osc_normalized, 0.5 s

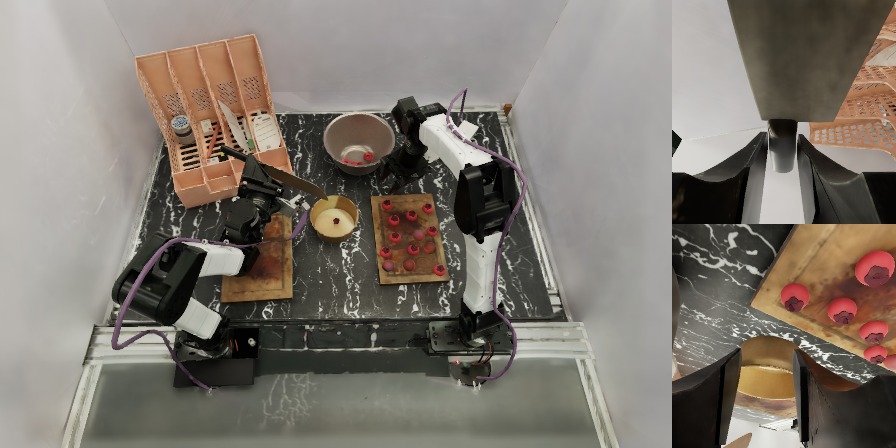R 395 -143 106, 8 7 -99, -87 -49 -11, 41. L 382 209 224, 99 -16 4, 9 31 -95, 22. Camera -203 23 971, 48 -1 -88, -4 -100 -1

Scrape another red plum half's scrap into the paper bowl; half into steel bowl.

[-0.013, -0.012, -0.112, -0.027, 0.061, 0.024, 0.08, 0.000, 0.000, 0.000, 0.000, 0.000, 0.000, 1.00]
